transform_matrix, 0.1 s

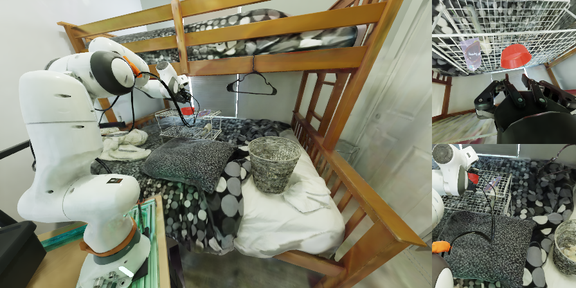R 432 697 449, 40 63 -66, -74 65 18, 43. Camera 235 -351 620, 33 81 -48, 91 -40 -5
matrix: -0.545 -0.737 0.401 0.432 -0.419 0.653 0.630 0.697 -0.726 0.175 -0.665 0.449; gripper: 0.043

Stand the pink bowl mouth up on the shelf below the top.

matrix: -0.545 -0.737 0.400 0.433 -0.419 0.653 0.631 0.698 -0.726 0.176 -0.665 0.447; gripper: 0.042
